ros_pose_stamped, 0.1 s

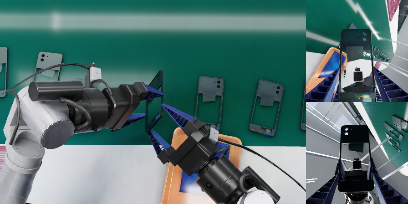R 374 -7 229, 75 67 1, -44 50 -74, 74. L 408 7 218, 31 -69 -65, 44 -50 75, 74. Camera 138 0 1107, 30 0 -95, 1 -100 0
right_pose: {position: {x: 0.3743, y: -0.0072, z: 0.2287}, orientation: {x: -0.496, y: 0.499, z: -0.039, w: 0.709}}
right_gripper: {position: 0.0736}
left_pose: {position: {x: 0.4079, y: 0.0067, z: 0.2183}, orientation: {x: 0.866, y: 0.276, z: 0.049, w: 0.415}}
left_gripper: {position: 0.0741}

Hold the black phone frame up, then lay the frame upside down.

right_pose: {position: {x: 0.3742, y: -0.0069, z: 0.2292}, orientation: {x: -0.497, y: 0.498, z: -0.039, w: 0.709}}
right_gripper: {position: 0.0332}
left_pose: {position: {x: 0.4077, y: 0.0094, z: 0.2203}, orientation: {x: 0.862, y: 0.282, z: 0.042, w: 0.419}}
left_gripper: {position: 0.0898}
